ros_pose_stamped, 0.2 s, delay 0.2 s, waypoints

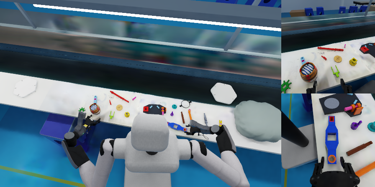R 221 -313 50, 21 61 -77, 94 -34 0, 47. L 264 429 177, 75 -31 -58, -38 -93 1, 70. Camera -113 34 1297, 47 3 -88, 2 -100 -2
right_pose: {position: {x: 0.2208, y: -0.3127, z: 0.0499}, orientation: {x: -0.769, y: -0.540, z: -0.279, w: 0.199}}
right_gripper: {position: 0.0473}
left_pose: {position: {x: 0.2640, y: 0.4289, z: 0.1769}, orientation: {x: 0.872, y: -0.169, z: 0.450, w: 0.090}}
left_gripper: {position: 0.0704}

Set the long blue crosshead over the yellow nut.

right_pose: {position: {x: 0.2232, y: -0.3059, z: 0.0392}, orientation: {x: -0.769, y: -0.540, z: -0.277, w: 0.200}}
right_gripper: {position: 0.0459}
